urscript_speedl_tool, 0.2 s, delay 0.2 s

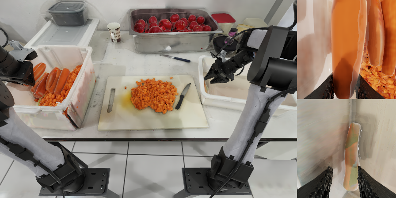R 295 500 502, -48 86 15, 85 50 -15, 38. L -441 400 381, -9 97 21, 99 10 -4, 28. Camera 562, 1 79 61, 100 -1 0

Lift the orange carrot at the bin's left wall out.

speedl(in_tool([-0.001, 0.010, 0.031, -0.01, 0.03, 0.01]), a=5) # right
rq_move(153) # right
speedl(in_tool([-0.007, 0.003, 0.036, 0.00, 0.00, 0.00]), a=5) # left
rq_move(255) # left
